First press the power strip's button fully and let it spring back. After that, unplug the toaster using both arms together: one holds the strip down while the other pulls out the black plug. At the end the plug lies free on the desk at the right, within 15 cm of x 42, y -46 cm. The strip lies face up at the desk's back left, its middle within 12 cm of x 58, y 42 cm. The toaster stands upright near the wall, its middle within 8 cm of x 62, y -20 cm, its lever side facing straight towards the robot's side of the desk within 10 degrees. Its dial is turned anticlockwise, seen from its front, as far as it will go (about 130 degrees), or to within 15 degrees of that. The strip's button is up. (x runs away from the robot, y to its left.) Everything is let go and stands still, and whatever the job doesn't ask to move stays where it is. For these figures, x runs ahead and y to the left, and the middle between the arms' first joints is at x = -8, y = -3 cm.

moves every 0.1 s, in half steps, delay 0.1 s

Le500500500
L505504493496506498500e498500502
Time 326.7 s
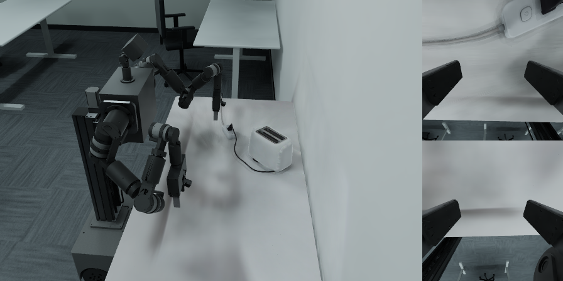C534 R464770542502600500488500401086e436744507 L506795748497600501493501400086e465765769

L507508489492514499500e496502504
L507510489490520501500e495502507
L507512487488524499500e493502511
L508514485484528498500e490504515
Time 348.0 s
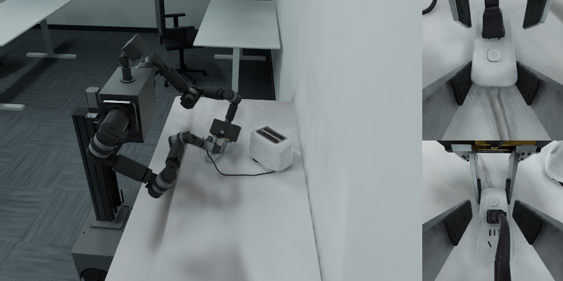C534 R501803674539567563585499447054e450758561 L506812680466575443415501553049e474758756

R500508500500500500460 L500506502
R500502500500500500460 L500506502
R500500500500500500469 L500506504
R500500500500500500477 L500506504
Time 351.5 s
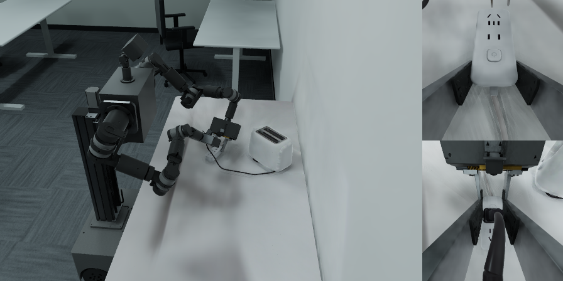C534 R500790672539567563585499448024e454753559 L506808679466576445415500552049e475758757

R495474492e498502498 L500476502504500500490
R497484494e494508501 L500486500
R500496498 L502496500
hold
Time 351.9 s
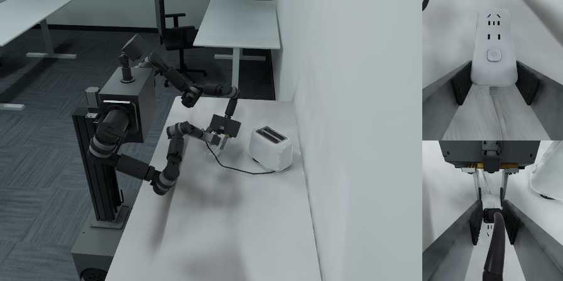C534 R500787671540567563585499447024e454752558 L506805680467577446415500552049e476756757

hold
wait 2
R507504477500502502490e496506484
R523512419499512506490e484520447
R539524347495526509490e466532407
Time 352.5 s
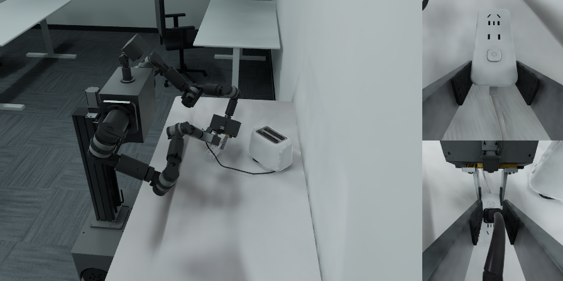C534 R502787664540568561583501444024e451755552 L506805680467577446415500552049e476756757

R540528298493534509490e446538381
R530526283491534507490e434532379
R515520307491530505490e436520396
R504514373492520503490e454510435
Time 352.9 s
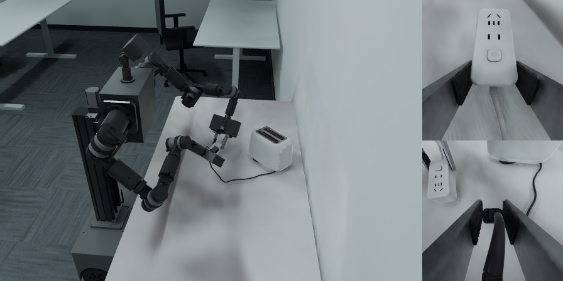C534 R508792622549573547568501427024e443760533 L506805680467577446415500552049e476756757

R500506450496508500490e481504476
R501502492
hold
hold
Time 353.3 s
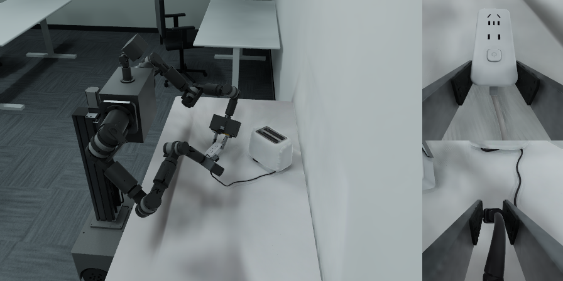C534 R508793616551574544565500424024e438761527 L506805680467577446415500552049e476756758

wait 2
L532504521500484500490e498500514
L614512580502444502490e493496547
L700518669504400504490e487486582
L740512757502376502490e479478601
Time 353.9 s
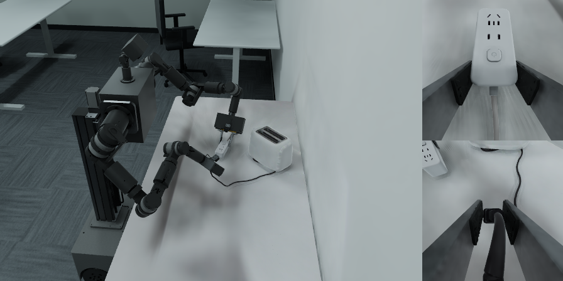C534 R508793616551574544565500424024e438761527 L529807697489578438401497515049e474755765

L640502672502426498490e487484562
L614490689500430496490e482484558
L628480745496410496490e477478567
L590478709499430494490e480480555
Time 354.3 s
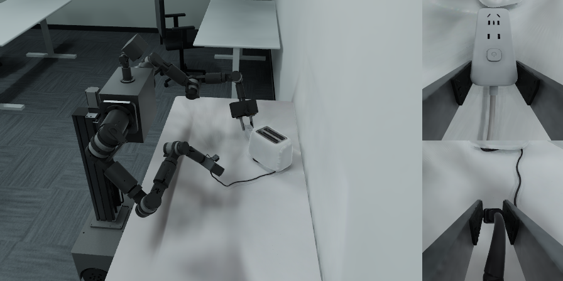C534 R508793616551574544565500424024e438761527 L561806746531577445414499450049e471752779

L529488581500474496490e490492521
L504500516
L500500500
hold
